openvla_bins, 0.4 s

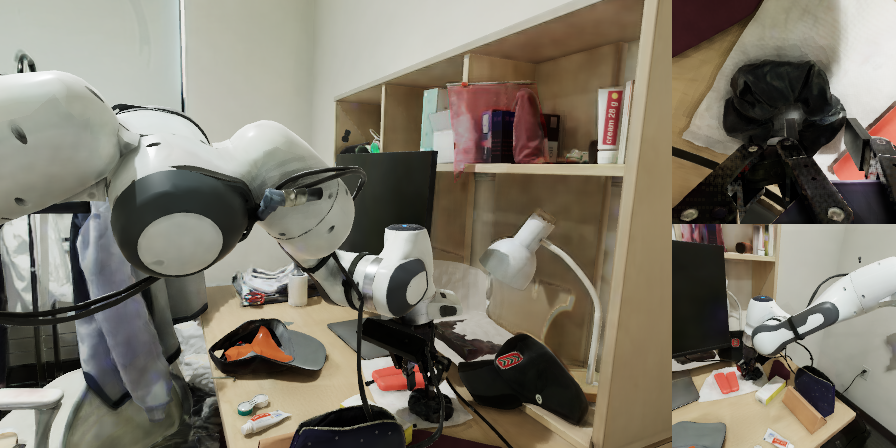R 171 332 815, 14 95 28, -69 -11 71, 40. Camera 472, 2 -99 -14

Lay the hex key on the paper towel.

87 110 129 127 142 133 117
